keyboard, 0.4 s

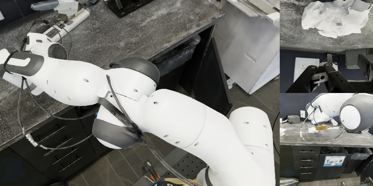R -494 821 664, -69 60 40, -51 -2 -86, 50. Camera 942, 0 85 53, 100 0 0

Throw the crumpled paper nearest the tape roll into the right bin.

> w1 x1
